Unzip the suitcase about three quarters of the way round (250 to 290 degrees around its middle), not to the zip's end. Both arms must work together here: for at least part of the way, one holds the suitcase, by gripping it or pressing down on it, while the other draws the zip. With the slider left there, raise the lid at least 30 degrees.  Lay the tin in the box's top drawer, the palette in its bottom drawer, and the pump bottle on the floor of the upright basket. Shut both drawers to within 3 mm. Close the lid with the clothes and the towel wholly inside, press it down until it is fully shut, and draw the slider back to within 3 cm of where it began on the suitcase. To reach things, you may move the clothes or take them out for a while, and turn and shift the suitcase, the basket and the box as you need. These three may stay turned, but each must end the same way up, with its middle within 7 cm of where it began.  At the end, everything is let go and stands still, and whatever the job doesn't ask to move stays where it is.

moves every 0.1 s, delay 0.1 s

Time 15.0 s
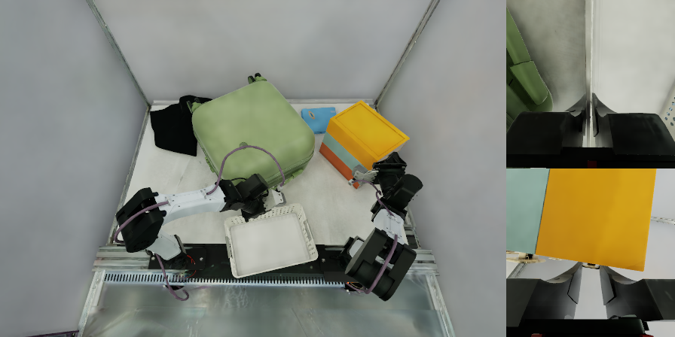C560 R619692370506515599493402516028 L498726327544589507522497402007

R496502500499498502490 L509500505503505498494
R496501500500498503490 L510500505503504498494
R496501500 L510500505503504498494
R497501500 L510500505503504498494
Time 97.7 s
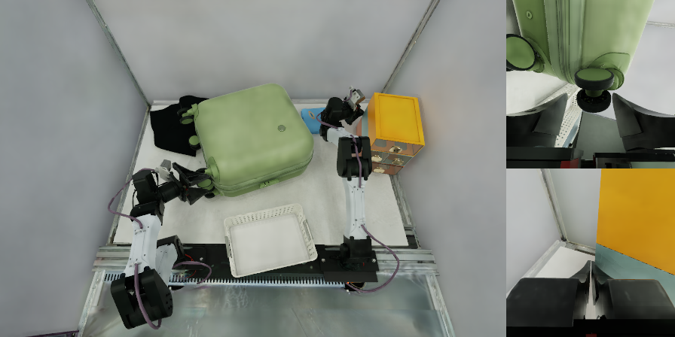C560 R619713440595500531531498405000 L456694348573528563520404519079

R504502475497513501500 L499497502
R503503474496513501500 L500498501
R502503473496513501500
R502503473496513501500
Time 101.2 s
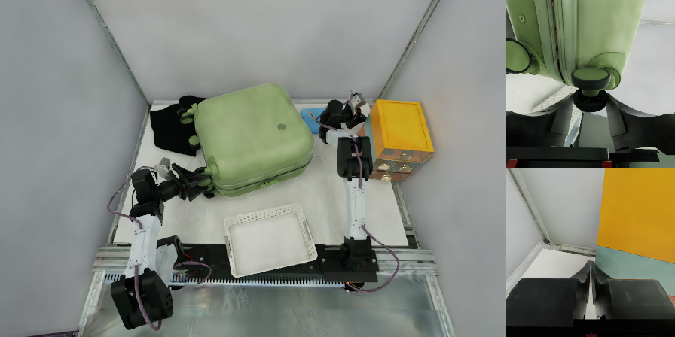C560 R619712431598501517517496402000 L456692348573526564520403516054

R498502501 L499504501
R498502501 L500504500
R498502501 L500504500
R498501501 L499504500
R499501501 L499504500
R499502501 L500503500
R499502501 L500502500
R499501501
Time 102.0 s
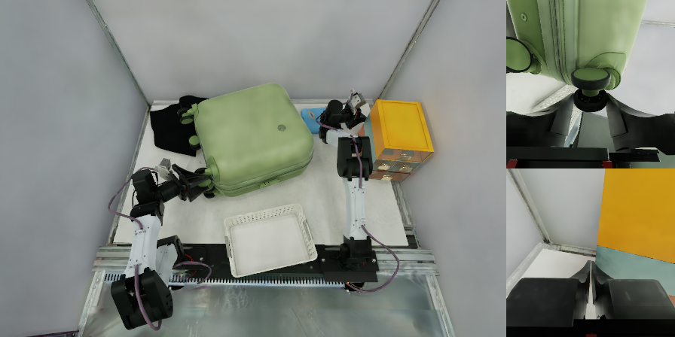C560 R619712431598501517517496402000 L456693348573526563519403517054

R499501500 L499499502
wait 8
R491499504500493501500 L498484505502499500490
R484498509500486502500 L497469509503498499490
R483495509500485502500 L497465510503497498490
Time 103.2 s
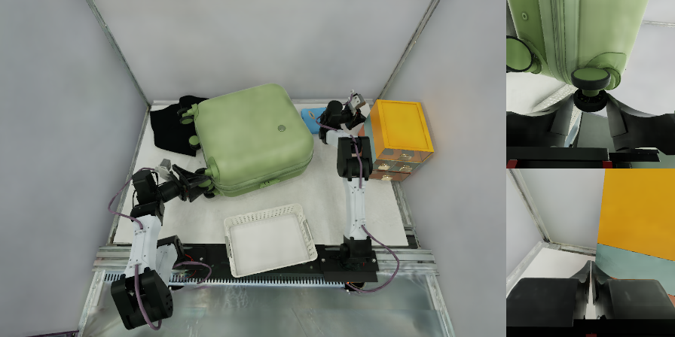C560 R619715431598502520520494402000 L456693348573526563519403518054

R477479516504482503500 L495454514504496497490
R471466523508480504500 L495450517503495495490
R471464525509480503500 L495454516501495494490
R471462507507479505514 L494447520503494494490
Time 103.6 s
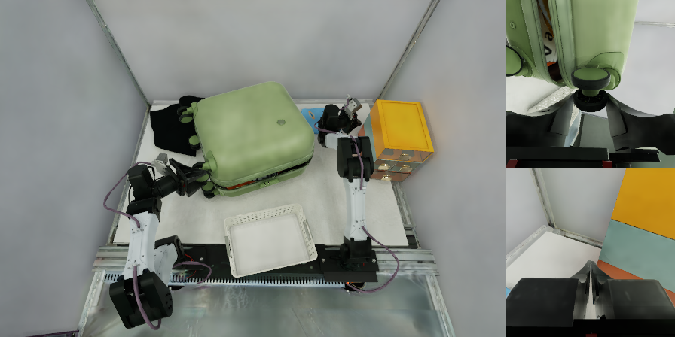C560 R615720433594506533533489406000 L455686350572525565520403515054

R475462488505478506508 L492442523505494494490
R480461479505480506506 L492443523505494494490
R482451478508481507500 L491443524505493494490
R481451478509481508505 L491446524505493493490
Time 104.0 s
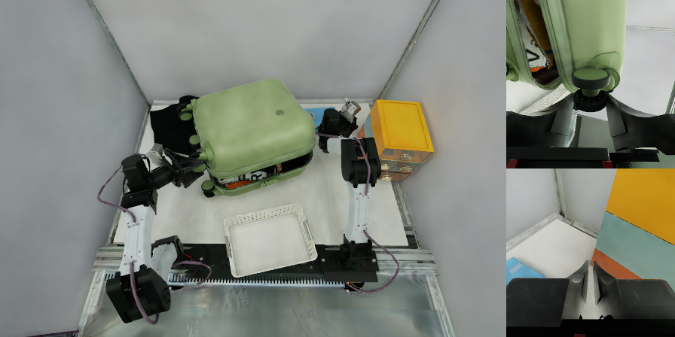C560 R610717427587512548549487414006 L454676355571522567517402514054

R482460471506480508506 L491447526505493493490
R484466481506484507500 L492454522504493494490
R485466481506484507506 L491453523504493494490
R486468478505484507506 L490454525503492493490
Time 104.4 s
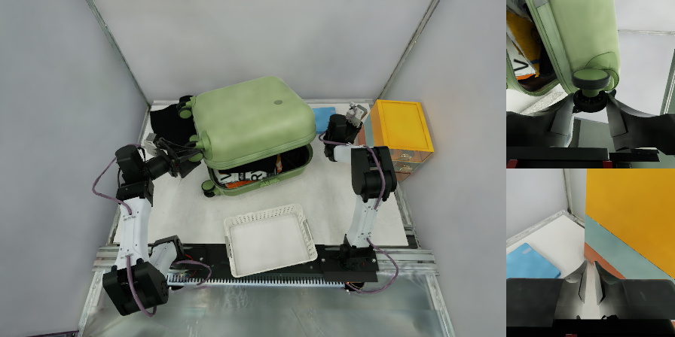C560 R606711416578517561563490423011 L452668360571518568516402510054

R487472467502483507500 L489453528502492492490
R488469476505486506500 L491458524502492493490
R489466477505486506508 L490459525502492493490
R491471474504486506508 L489462527501492492490
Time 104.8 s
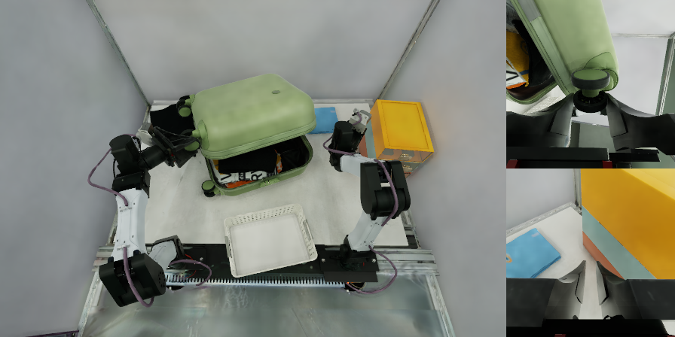C560 R603707406567523570573492432017 L451660365570515570514401507054

R491476464500484506506 L487459530501491492490
R492474472502487505500 L488463527501491492490
R490473472502487505511 L488466527500491492490
R489477471500486505511 L488467528500491491490
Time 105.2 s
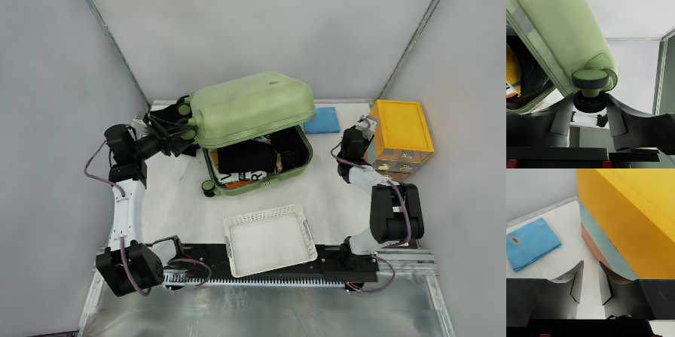C560 R601702395558527577581494442025 L449653371568511572512401504054

R489482462497485505508 L486464533500491491490
R491481469499487504500 L487468529499491491490
R489480469499486504510 L486470530498491491490
R486485467497485503510 L486471530498491491490
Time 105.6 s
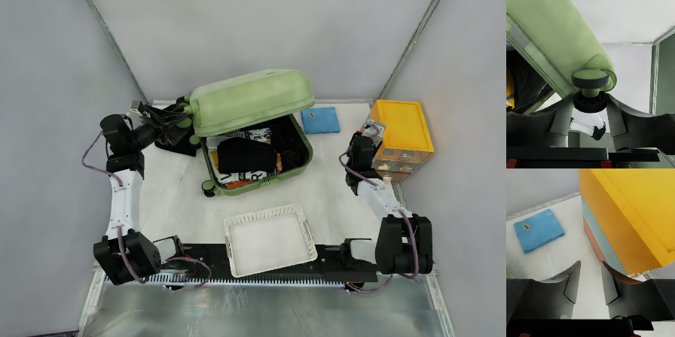C560 R599697384547532582587497451036 L447646378567507574510401500055

R486487460495484503507 L485469535498491491490
R488486469497486502500 L487474529498491491490
R496487472496486502508 L485474533498491490490
R503492472494485502508 L484473537498491490490
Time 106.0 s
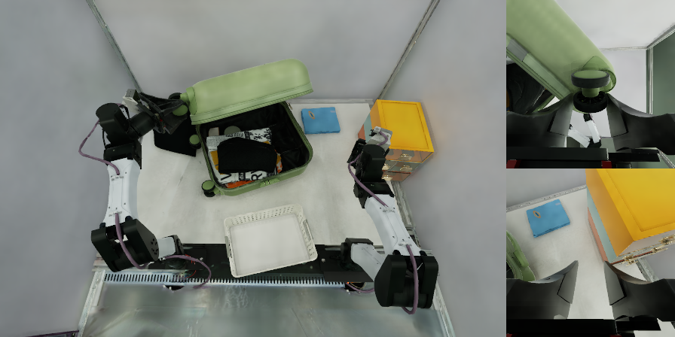C560 R597694373537536586592499461045 L444641385565504576509400497055

R506494475495485501506 L484473537497491490490
R513487479498485501505 L484475537497491490490
R519483486501484500505 L485479534497491489490
R528483489501485500500 L484480536497492489490
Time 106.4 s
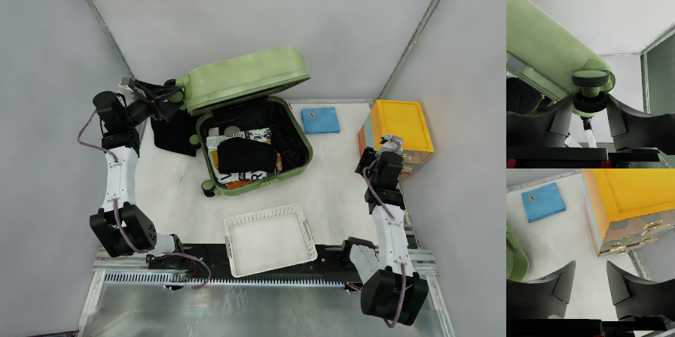C560 R603696364530545584594499467054 L441635394562500578508400494055

R520477496504485498500 L486483530496493489490
R519472504506483497500 L485484533496493489490
R522471508507483496500 L485484536496492488490
R528472509507485496500 L484484539496492488490
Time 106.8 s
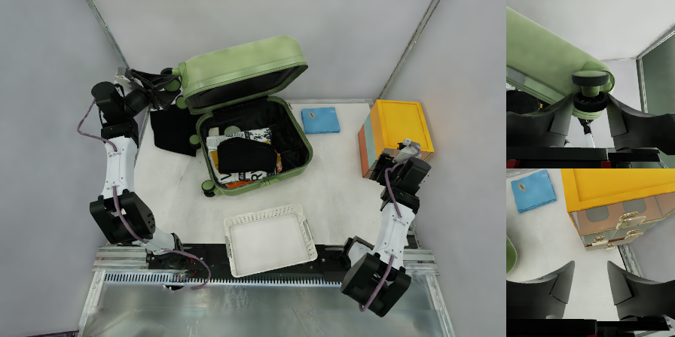C560 R613698359523551583596503471056 L438631403560496580506401491055

R534474510507487495500 L482485543496492488490
R533476513508486494500 L482486545496493488490
R528475514508487493500 L484489540496494488490
R517474513508489492500 L483491541498491487490
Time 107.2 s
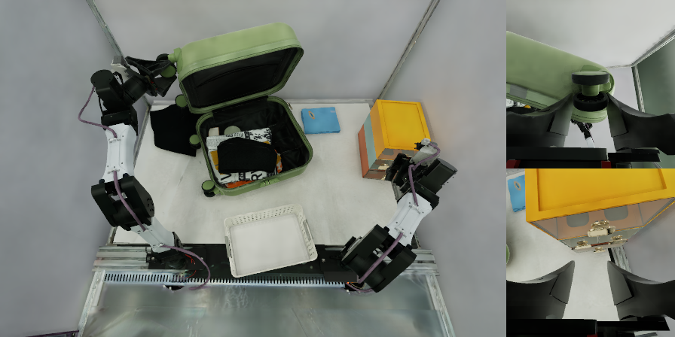C560 R625699359517553583597506476056 L434628415556492583505401487055

R506470512509491491500 L484493538498489487490
R502468511509492491500 L484494538499489486490
R503469510509494492500 L487495528498491487490
R503470510509495492500 L489497524498492488490
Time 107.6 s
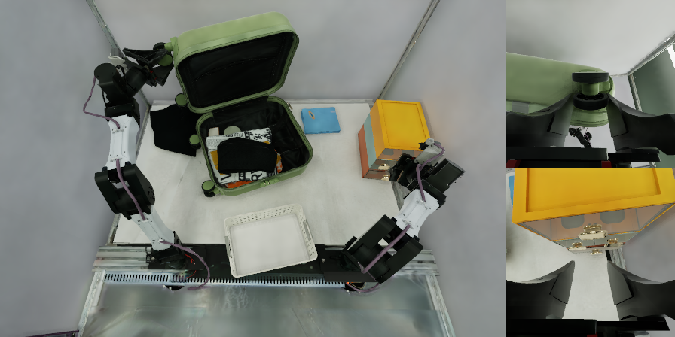C560 R627700359513552584598506481056 L430626426548486587502402482055

R504471509508496492500 L490498521497493488490
R504474508508497493500 L490498522497492488490
R504479506506498494500 L490498522497493488490
R502487503504499496500 L491499519497494489490
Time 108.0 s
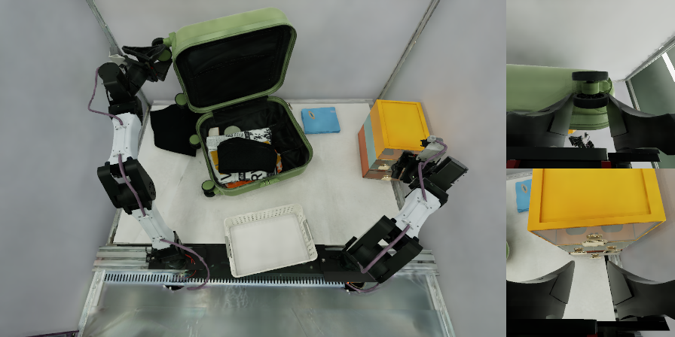C560 R628694362513547587599502485056 L428626432541481589501402479055

R502494501 L492499516497495489490
L493499514497495490490
L493500513497495490490
R500502500 L493500514497496490490
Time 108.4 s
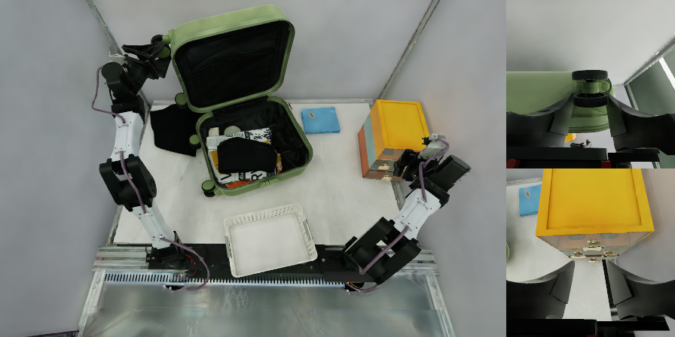C560 R628692362513545589599500485056 L427626435537478590501403476055

L493500513497497490490
R500502500 L494500510496498491490
L496500507495498491490
L496500505495499491490
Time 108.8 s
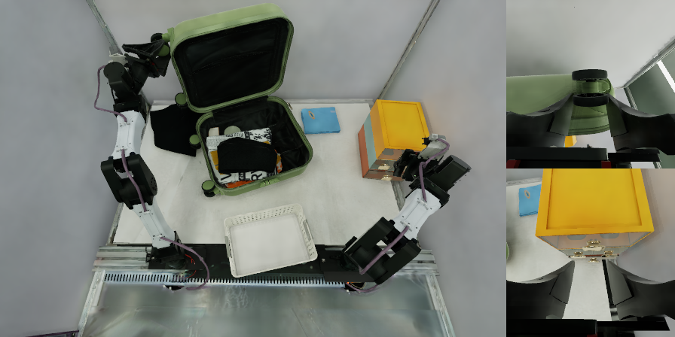C560 R628692362513545589599500485056 L426626437535477591500403475055

L497500504495499491490
L497500504495500491490
L497500503495500492490
L497500502495501492490
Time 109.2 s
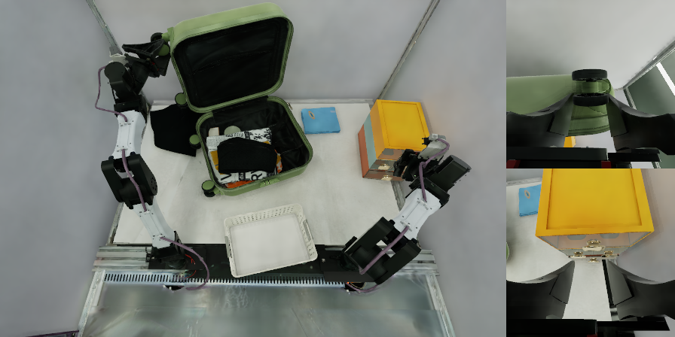C560 R628692362513545589599500485056 L426626438533477591499403475055

L498500501496501494490
R501502499 L500500500497502495490
L502500499498502497490
L502500499
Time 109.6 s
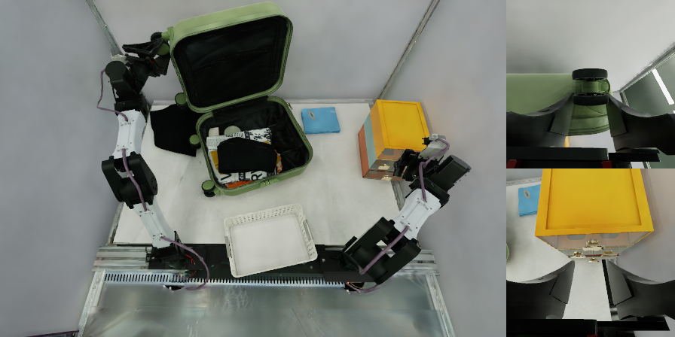C560 R628692362513545588599500485056 L426625438532478592493402479054

L502500499
L502500499
L502500499
L502500499
L502500499
L502500499
hold
R501502507500499500500 L501500499501500501528
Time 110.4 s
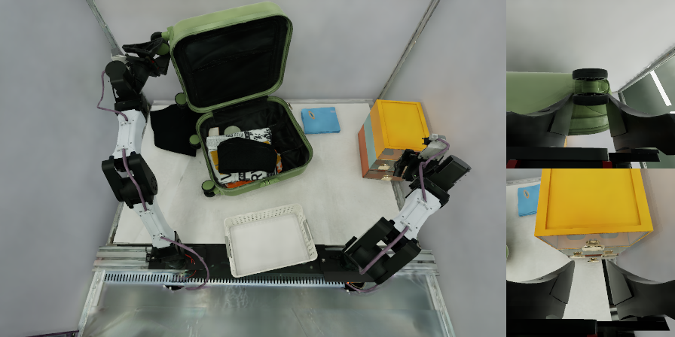C560 R628692362513545588599500485056 L426625439532478592492402480054

R503502514500498500500 L501500499501500501528
R506502520 L501500499501500502527
R507497525502497499500 L502500498502500504500
R506492521503498498500 L503501483503501505500
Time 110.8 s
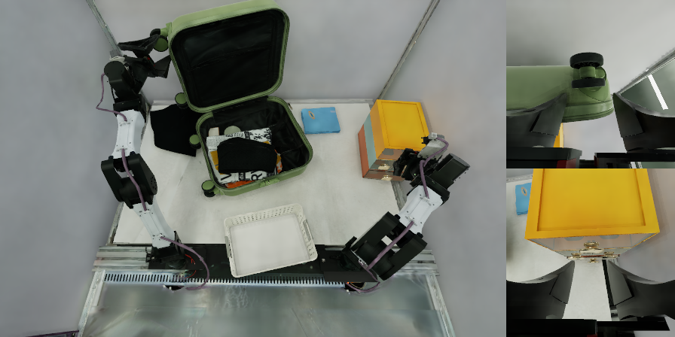C560 R629695364512547587599502486056 L424626439530480593489402482081

R504490515504499498500 L502503468504501505500
R502490509503500498500 L501504454504500505500
R501490507503499498500 L502487454508500505500
R500492506 L503474449512502511500
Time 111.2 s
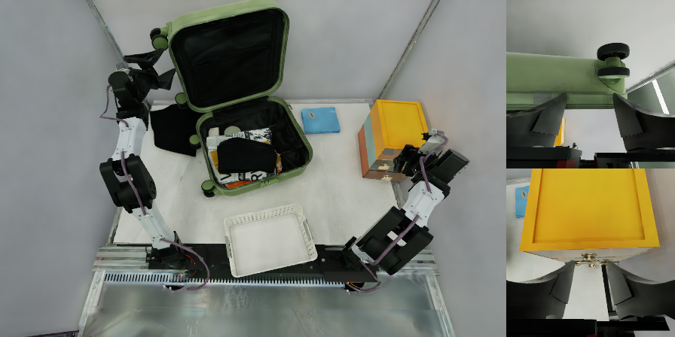C560 R631695368511546588599502487056 L425638433532489594487401493081

R500492506 L501474448513503516500
R500493505 L500482456510502515500
R500494504 L503490457507504520500
R500496503 L507494457505506524500
